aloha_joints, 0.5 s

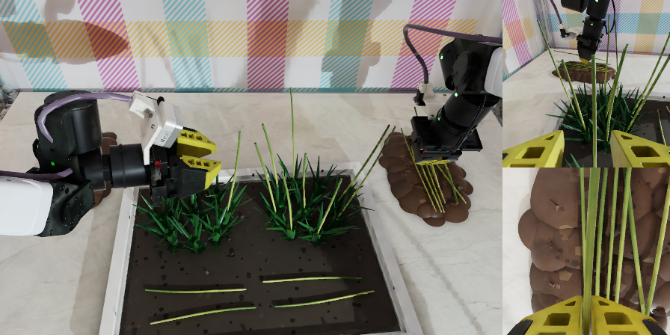R joints -3 125 102 -53 -2 -3, 478 -325 57, 24 2 -97, 0 -100 -2, 4. L joints -16 99 48 36 57 15, 368 51 178, 27 -95 -15, -96 -27 -3, 31. Camera -30 -1 585, 68 -1 -73, -1 -100 0
[-0.285, 1.724, 0.838, 0.629, 0.987, 0.264, 0.34, -0.049, 2.174, 1.779, -0.926, -0.034, -0.044, 0.04]

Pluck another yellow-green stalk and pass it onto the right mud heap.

[-0.284, 1.757, 0.869, 0.549, 1.015, 0.285, 0.35, -0.042, 2.200, 1.810, -0.981, -0.015, -0.013, 0.00]
